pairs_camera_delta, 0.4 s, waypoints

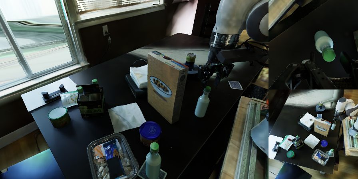R 323 -20 628, 4 82 58, -99 12 -10, 52. Camera 545, -4 -81 -59

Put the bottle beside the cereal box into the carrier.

position x=-4 y=+16 z=+15 rotation rx=+0.9 ry=-0.1 rz=+0.4 grip=+1
